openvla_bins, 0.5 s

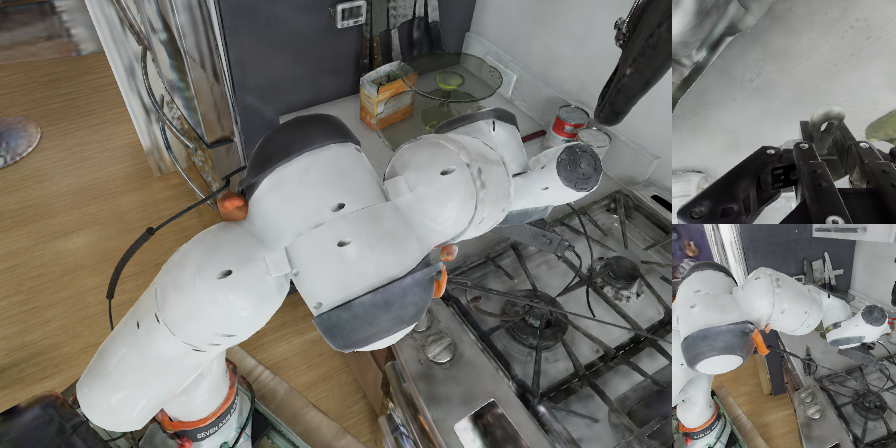R 359 -55 976, 6 7 100, -93 -36 8, 18. Camera 779, 0 -66 -75

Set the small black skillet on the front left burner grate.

128 130 126 128 128 128 0
